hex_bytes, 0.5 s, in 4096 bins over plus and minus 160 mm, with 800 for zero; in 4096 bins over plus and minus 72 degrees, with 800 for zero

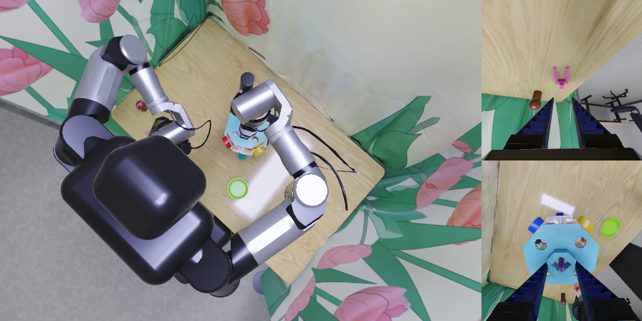R 27 1038 253, 1 100 1, -27 1 -96, 54. L -341 1170 258, -46 87 18, -36 0 -93, 39. Camera 1235, 0 99 13, 100 0 0

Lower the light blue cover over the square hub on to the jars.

8017FC852801801801DE7800800800800800800A1B
